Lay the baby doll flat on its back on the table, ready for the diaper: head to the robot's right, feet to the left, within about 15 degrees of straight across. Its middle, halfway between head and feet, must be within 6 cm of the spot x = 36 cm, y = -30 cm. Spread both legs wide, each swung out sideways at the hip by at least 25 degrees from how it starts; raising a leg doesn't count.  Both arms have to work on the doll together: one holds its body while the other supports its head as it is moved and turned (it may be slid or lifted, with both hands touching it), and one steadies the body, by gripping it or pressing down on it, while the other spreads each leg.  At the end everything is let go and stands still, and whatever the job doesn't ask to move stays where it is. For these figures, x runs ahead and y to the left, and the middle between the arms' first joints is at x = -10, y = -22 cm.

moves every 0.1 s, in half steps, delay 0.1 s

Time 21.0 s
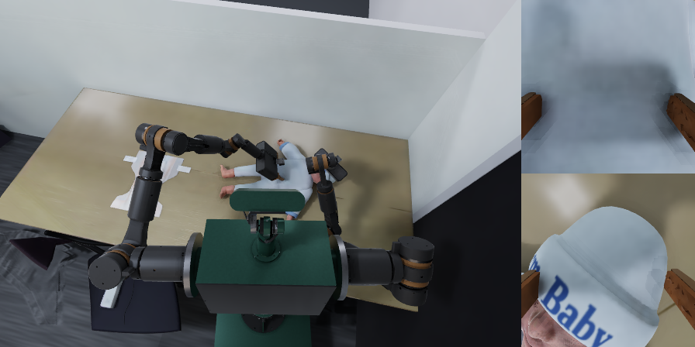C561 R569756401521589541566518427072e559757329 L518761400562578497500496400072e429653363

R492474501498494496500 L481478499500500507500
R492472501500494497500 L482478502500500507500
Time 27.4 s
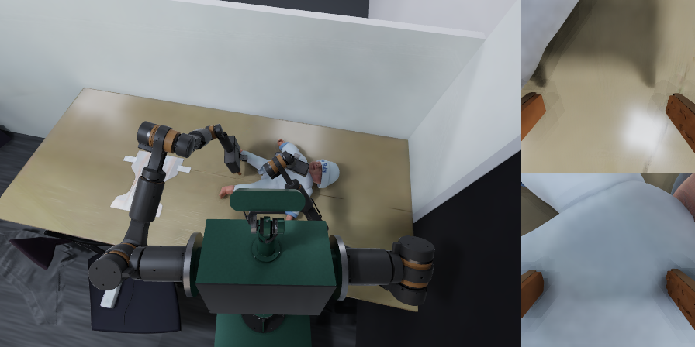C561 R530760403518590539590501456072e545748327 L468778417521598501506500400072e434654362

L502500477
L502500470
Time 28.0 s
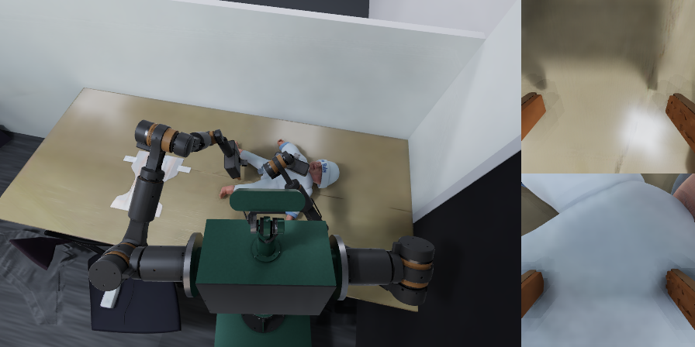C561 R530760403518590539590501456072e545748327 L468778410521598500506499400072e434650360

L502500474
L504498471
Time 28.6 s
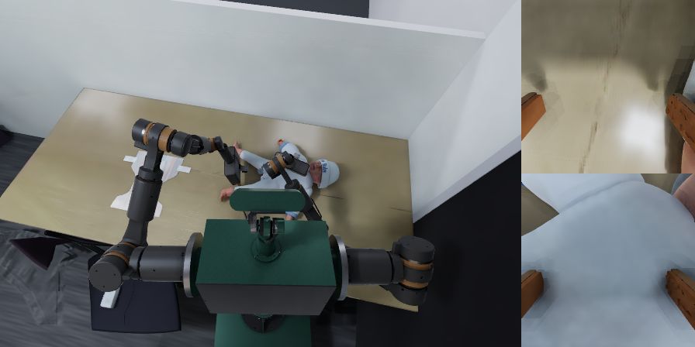C561 R530760403518590539590501456072e545748327 L469779402520598500506499400072e434646358

L502500477
L501500471
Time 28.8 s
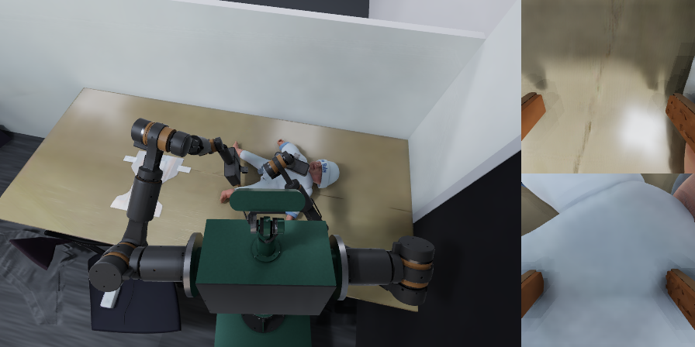C561 R530760403518590539590501456072e545748327 L469778400520598501506499400072e434645357

L501500471
L502498470
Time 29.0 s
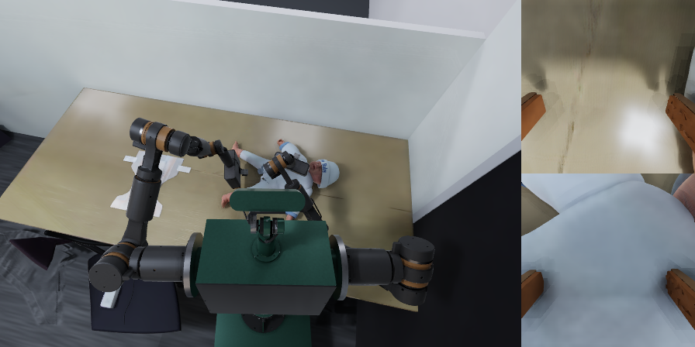C561 R530760403518590539590501456072e545748327 L469779397520598500506499400072e434644357

L503498482
L502500484
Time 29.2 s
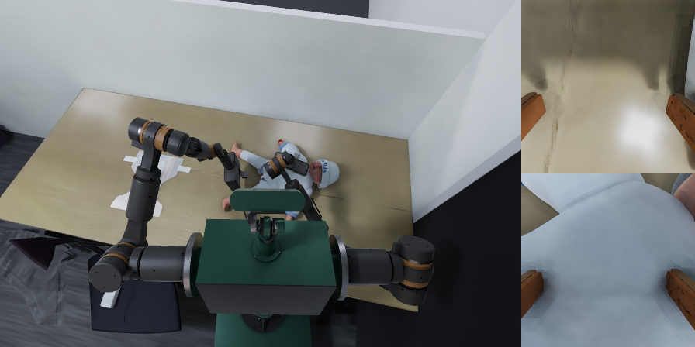C561 R530760403518590539590501456072e545748327 L469778394520598500506499400072e434643356

L500500476
L502500470
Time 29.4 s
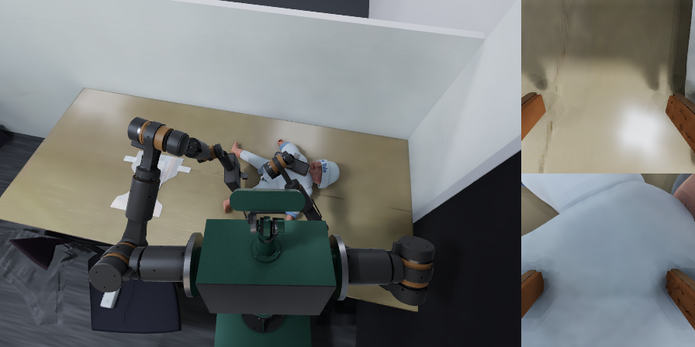C561 R530760403518590539590501456072e545748327 L469778393520598501506499400072e433642356

L503500472
L501500471
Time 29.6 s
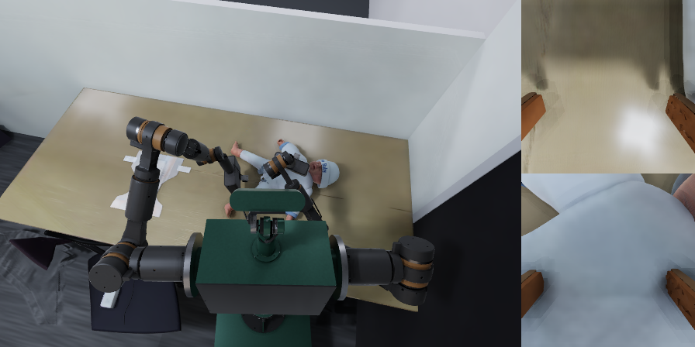C561 R530760403518590539590501456072e545748327 L470778390520598500506499400072e433641355

L501498481
L501498481
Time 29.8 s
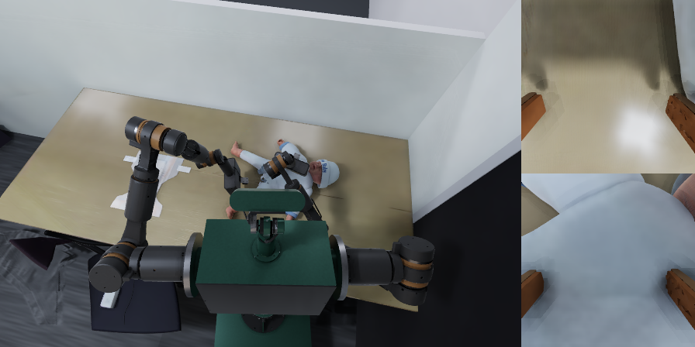C561 R530760403518590539590501456072e545748327 L470778387520598500506499400072e433640355

L502500477
L503500472
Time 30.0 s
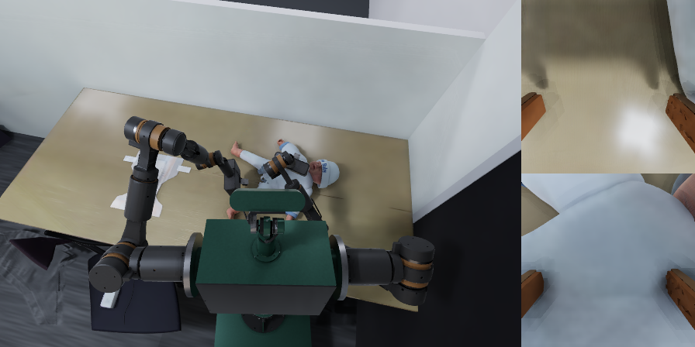C561 R530760403518590539590501456072e545748327 L470778385520598501506499400072e432639354

L501500471
L502500470
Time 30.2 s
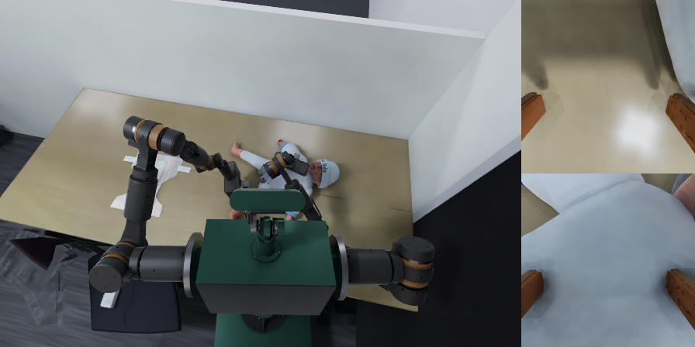C561 R530760403518590539590501456072e545748327 L470778382520598500506499400072e432639354

L501500481
L498492503
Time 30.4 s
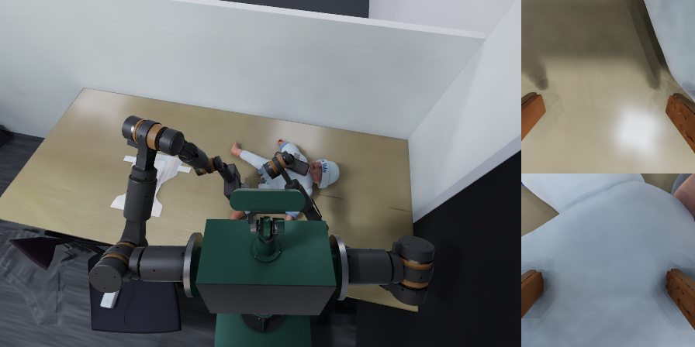C561 R530760403518590539590501456072e545748327 L470778379520598500506499400072e431638353

L493484517
L495488514
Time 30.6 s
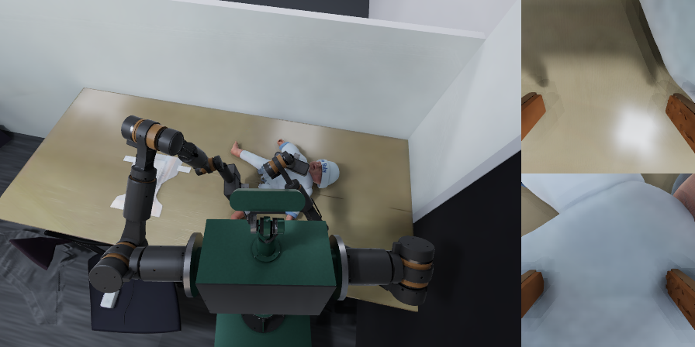C561 R530760403518590539590501456072e545748327 L470777380521598500505499400072e431637353

R500492500 L497486508
R500480500 L495478506
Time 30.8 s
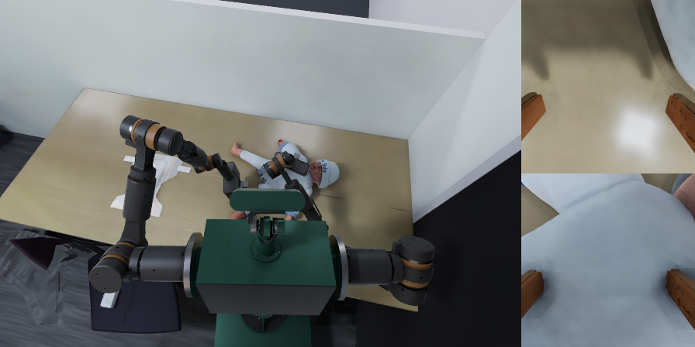C561 R530760403518590539590501456072e545748327 L470776381521598500505499400072e431636352

R500476500 L494472508
R500476500 L494472508
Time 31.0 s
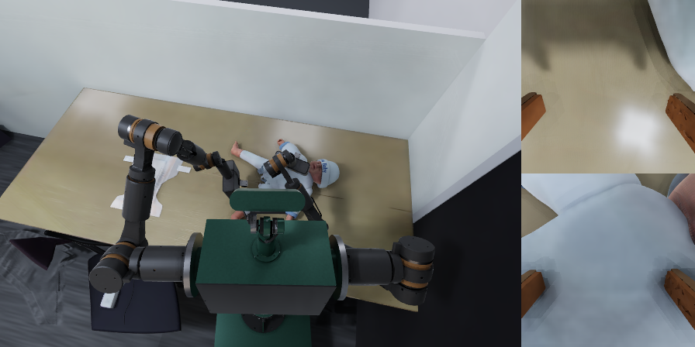C561 R531758403519590538589501455072e545747328 L469773382521598500505499400072e431635351

R499478502 L495476506e489484492
R502478501 L494476505e489484492
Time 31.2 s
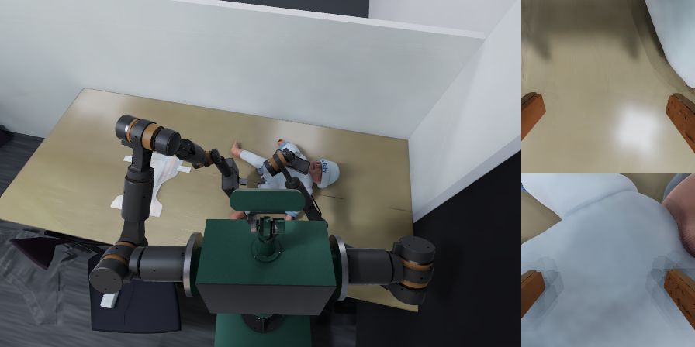C561 R531756403519590538589501455072e545746329 L468771383521598500505499400072e431633350

R506476499 L494474505
R506476499 L494472505
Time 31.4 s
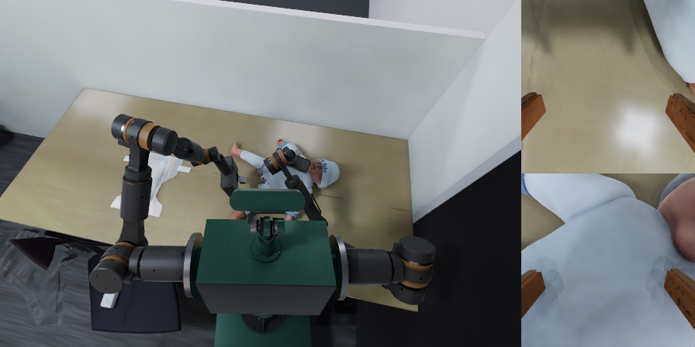C561 R531754403519591538589500455072e544745330 L468768383521598500505499400072e429631349

R504476498 L492472504
R504476498 L493472503
